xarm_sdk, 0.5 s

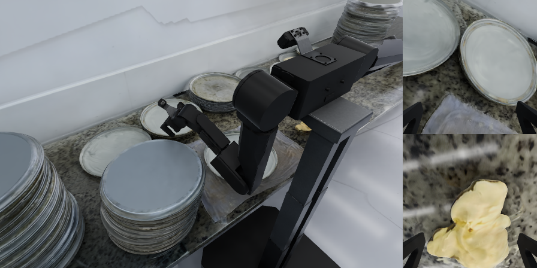R 177 -457 65, 0 -1 -100, 99 -16 0, 99. L 438 235 219, 76 1 -65, 31 -89 35, 99. Camera -329 640 892, 61 -45 -66, -59 -80 0
right.set_servo_cartesian([176.7, -457.1, 64.9, 179.9, 0.7, 80.7])
right.set_gripper_position(840)
left.set_servo_cartesian([438.0, 235.4, 219.2, 152.2, -42.3, 38.9])
left.set_gripper_position(843)

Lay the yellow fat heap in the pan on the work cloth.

right.set_servo_cartesian([187.5, -454.0, 28.5, 180.2, 0.0, 81.5])
right.set_gripper_position(848)
